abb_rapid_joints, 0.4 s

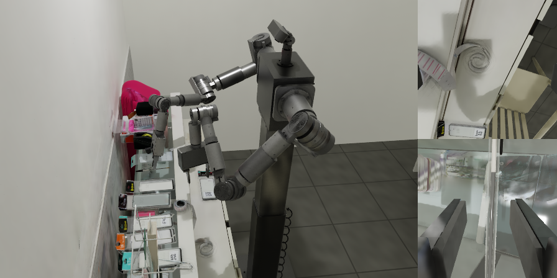R joints 164 -104 -126 -37 40 84 29, 600 46 232, 22 33 -92, 13 -94 -31, 26. L joints -132 -87 141 -115 -48 137 -8, 405 252 312, -3 8 -100, -94 -33 0, 80. Camera 495 1559 1407, -9 -82 -56, -99 10 0
T_ROB_R: MoveAbsJ [163.6,-104.3,-125.5,-36.8,39.9,83.9,29.1], vmax, fine, tool0;
T_ROB_R: g_MoveTo 26.2;
T_ROB_L: MoveAbsJ [-132.0,-86.9,141.1,-115.4,-48.3,137.1,-7.8], vmax, fine, tool0;
T_ROB_L: g_MoveTo 79.7;

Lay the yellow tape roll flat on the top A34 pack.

T_ROB_R: MoveAbsJ [163.6,-100.9,-125.2,-52.1,38.6,96.8,36.0], vmax, fine, tool0;
T_ROB_R: g_MoveTo 26.4;
T_ROB_L: g_MoveTo 80.0;
